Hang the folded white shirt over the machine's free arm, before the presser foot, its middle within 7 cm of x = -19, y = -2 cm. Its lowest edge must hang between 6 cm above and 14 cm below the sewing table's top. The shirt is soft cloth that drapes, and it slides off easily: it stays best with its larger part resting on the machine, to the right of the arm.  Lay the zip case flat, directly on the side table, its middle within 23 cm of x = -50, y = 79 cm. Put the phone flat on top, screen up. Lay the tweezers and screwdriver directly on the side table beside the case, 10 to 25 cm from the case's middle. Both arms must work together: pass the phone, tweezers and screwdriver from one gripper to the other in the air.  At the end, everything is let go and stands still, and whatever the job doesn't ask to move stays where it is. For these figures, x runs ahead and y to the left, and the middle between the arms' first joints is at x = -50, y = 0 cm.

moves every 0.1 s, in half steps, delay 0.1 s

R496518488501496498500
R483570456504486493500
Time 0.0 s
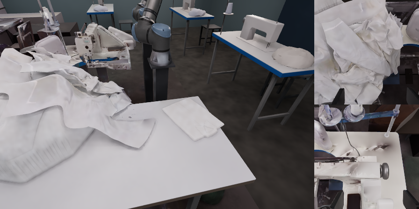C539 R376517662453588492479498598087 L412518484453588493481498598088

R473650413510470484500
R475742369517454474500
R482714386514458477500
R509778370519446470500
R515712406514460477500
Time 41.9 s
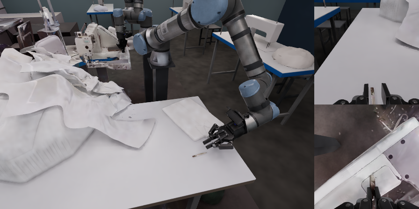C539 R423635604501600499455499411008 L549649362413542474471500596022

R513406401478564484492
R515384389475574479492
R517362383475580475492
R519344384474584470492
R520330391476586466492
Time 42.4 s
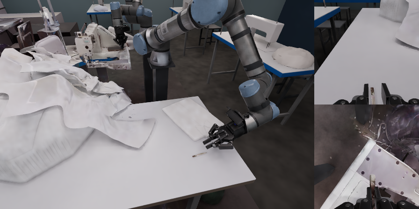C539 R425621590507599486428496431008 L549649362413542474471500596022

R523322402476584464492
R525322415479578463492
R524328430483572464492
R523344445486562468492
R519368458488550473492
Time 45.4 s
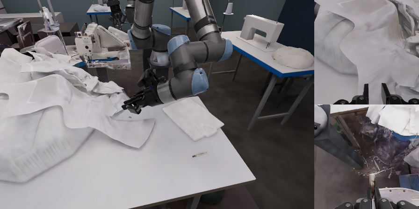C539 R430581571519590462402515486008 L459603381417549524525495597022

L322414661501538492500
L289396734501550490500
L343422687501538492500
L322406762501552490500
L369430709500540494500
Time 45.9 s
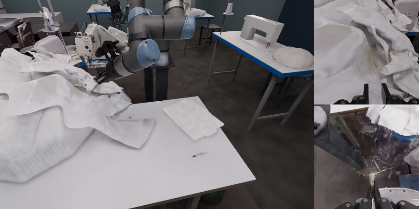C539 R431581571519590462402515486008 L428588409427553543546493588022

L359418784499552491500
L399440721498540493500
L399432795497550490500
L433452728498540493500
L443448796497550490500
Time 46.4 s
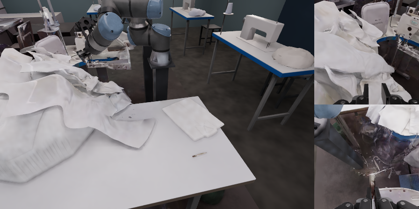C539 R431581571519590462402515486008 L408577446441556558566491575022

L466462729498538493500
L484460788497548490500
L495472720498536493500
L518474770496546492500
L521482706496534494500
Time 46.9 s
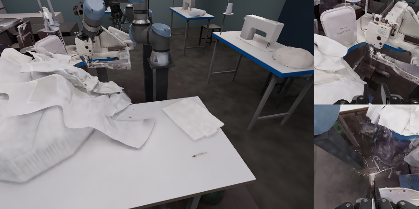C539 R431581571519590462402515486008 L403570485458559569581489558022

L547484746494544492500
L575490769494548492500
L569494720494540494500
L591500728494542494500
L606508716494542494500
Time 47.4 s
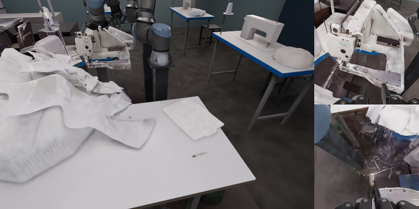C539 R431581571519590462402515486008 L409568522476562575591488539022

L619512708494544494500
L620516687494540494500
L609516651495534496500
L585514609497526497500
L557510568499516497500
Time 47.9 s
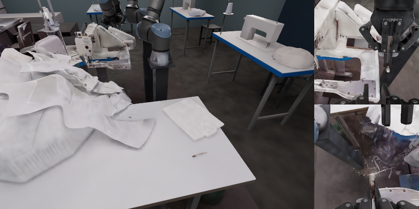C539 R431581571519590462402515486008 L425569551494565576597486520022

L533506539499510497500
L519504519
L509502510
L505502504
hold
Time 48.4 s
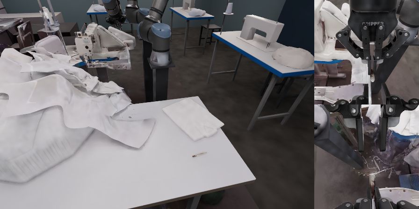C539 R431581571519590462402515486008 L431570557498566575598486515022

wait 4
L496512511
L493536538
L493560563
L494564572
L497550558
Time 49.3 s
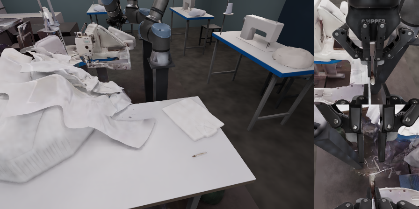C539 R431581571519590462402515486008 L431574561499566575598485514022

L499532540
L500518523
L501508511
L498504506
hold
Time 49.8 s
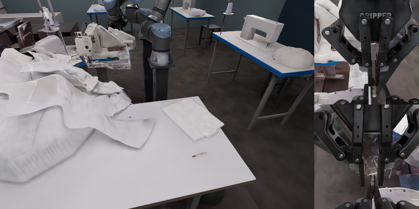C539 R431581571519590462402515486008 L431579567499566575598485514022

hold
hold
hold
hold
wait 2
L501498498499500502478
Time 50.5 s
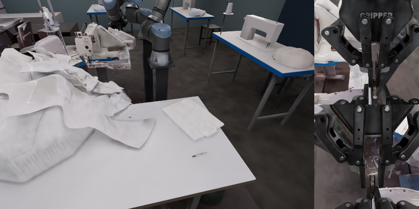C539 R431581571519590462402515486008 L430579568499566575598485514022

L500500500499500502478
L502502501500500500478
L501502503
L501502503500500500492
L501502503500500500493
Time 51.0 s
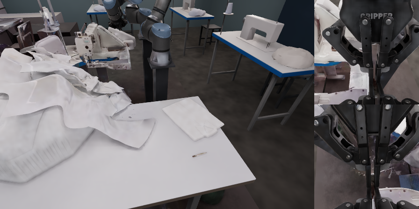C539 R431581571519590462402515486008 L430579567498566575598486515008

L501502503500500500493
L501502503
L501502503
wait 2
R500498500500500500540
R500498500500500500540
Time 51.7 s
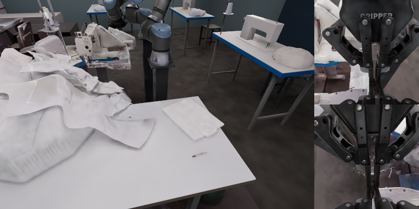C539 R431581571519591462402515486007 L430579568498566575598486515008

R500496500500500500540
R499494502500500500540
R499490504500500500540
R497484508500498500540
R494476513500498500540
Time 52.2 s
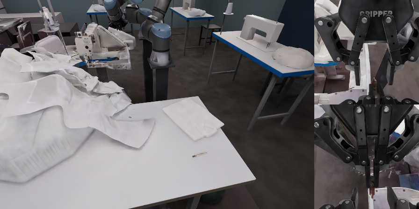C539 R430580571519591462402515486047 L430579568499566575598486514008

R492470518500500500540
R492466523500500500530
R491464526500500500516
R492468523
R494478517
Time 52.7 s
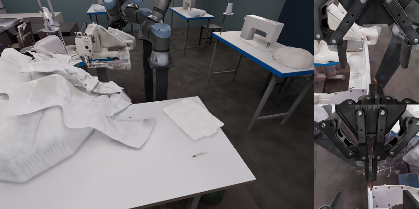C539 R429576574519591462402515486087 L430579568499566575598486514008

R496486511
R498492506
R501496504
hold
hold
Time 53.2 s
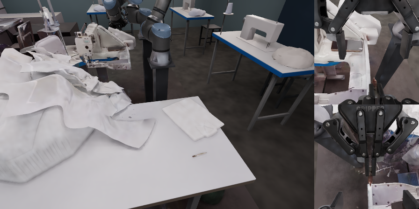C539 R429574576519591462402515485087 L430579568499566575598485514008

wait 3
L495500496
L481496481500496500493
L460492457502490501493
L433486424502482501493
L405480387504476501493
L383476346506468502493
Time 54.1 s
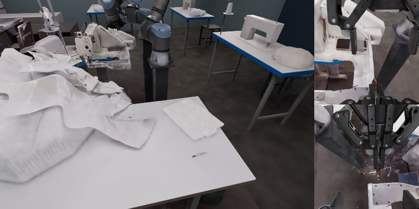C539 R429573576519591462402515485087 L426578563496565575597486518008

L367476300505462504493
L362478254507454504493
L394486297505464504493
L402490261505458504493
L414498219506454506493
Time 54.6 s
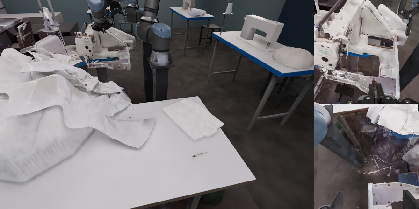C539 R429573576519591462402515485087 L407575535480563575592487536008

L436500267505462504493
L450508214506456506493
L470508285505468504493
L489518224504458506493
L498516288502468505493
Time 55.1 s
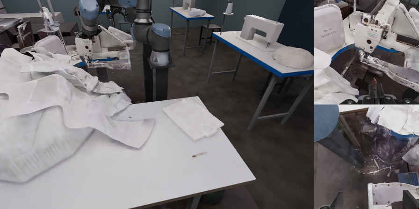C539 R429573576519591462402515485087 L397575497463560571583488554008

L524528219504458508493
L526524283502468505493
L562540215504458508493
L556534280502466505493
L601552215504456508493
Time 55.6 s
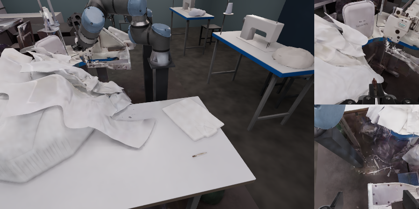C539 R429573576519591462402515485087 L400579459448558563571489569008

L587542282502466507493
L641562225501456509493
L615550292502466507493
L676572243501454509493
L644558306502464507493
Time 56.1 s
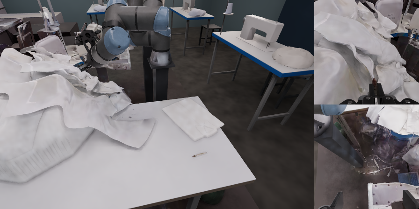C539 R429573576519591462402515485087 L415586421434555551556491582008

L709584267501454509493
L667566327500466506493
L735592299499456508493
L686572352500466506493
L754598333499456508493
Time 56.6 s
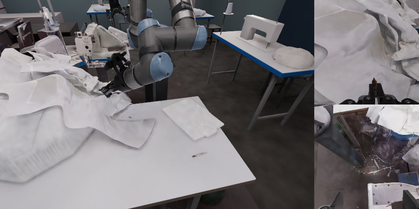C539 R429573576519591462402515485087 L442597390423552536538493592008

L698578377500466506493
L765604368497458508493
L705582407498468506493
L765606405497460508493
L704582434498468506493
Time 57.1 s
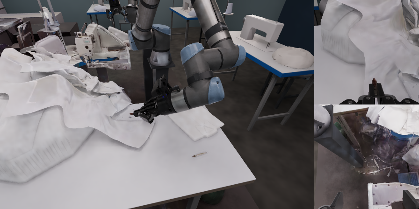C539 R429573576519591462402515485087 L477610369415550519519494598008

L760606439497460508493
L700582460498470506493
L746604468496464507493
L686580481496472505493
L726598493496466505493
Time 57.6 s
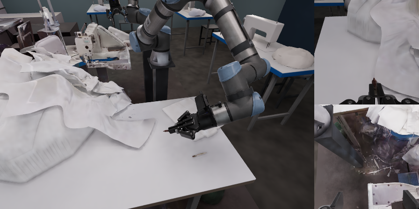C539 R429573576519591462402515485087 L511624360412547503501496600008

L748612509496464507493
L703592512496470505493
L711598526496468505493
L702596535496470505493
L693594543496470505493
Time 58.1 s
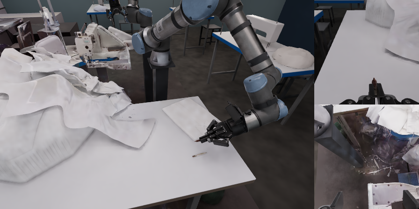C539 R429573576519591462402515485087 L544639361411544487484498599008

L667584542497474503493
L627566537497480503493
L580544525497486501493
L545526516499492502493
L523514508
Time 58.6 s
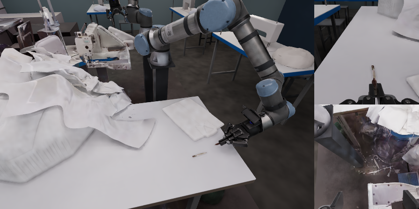C539 R429573576519591462402515485087 L567650366413543475472500596008

L511508504
L504504501
hold
hold
L497512501
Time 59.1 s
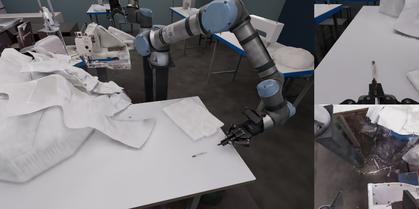C539 R429573576519591462402515485087 L569651367413542474471500596008

L494524500
L494534500
L492542497
L492540497
L492536497
L494532498
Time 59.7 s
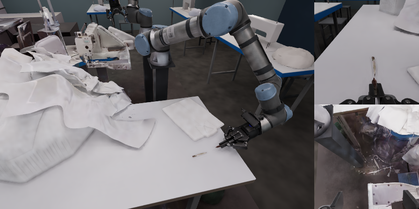C539 R429573576519591462402515485087 L569656367413542474471499596008

L496524499
L498518499
L499510497498500499515
L499504497498500499515
L499500497498500499515
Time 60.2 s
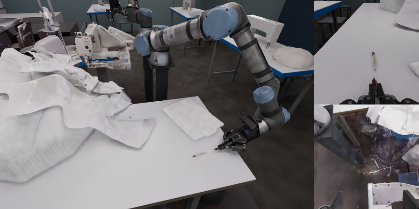C539 R429573576519591462402515485087 L568660367413542474471500596008

L498496499500500500515
L498488499500500500505
L498478499
L500466500501500498540
L504456499501500498540
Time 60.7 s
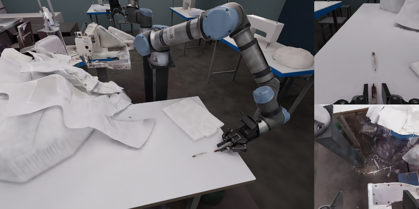C539 R429573576519591462402515485087 L568659367413542474471500596023

L506450500501500498540
L506448502500502500540
L508448503500502500533
L508448503500502500518
L509448503500500500508
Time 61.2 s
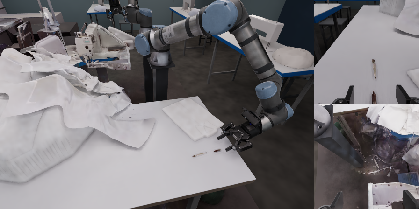C539 R429573576519591462402515485087 L568653367413542474471500596063

L510446501500500500508
L510446501
L509448503
L508460503
L506470502
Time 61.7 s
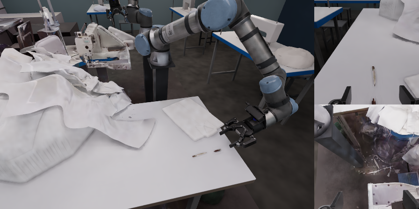C539 R429573576519591462402515485087 L570645367413542474471500596071

L504482501
L502488501
L502492501
L502494501
L502494501
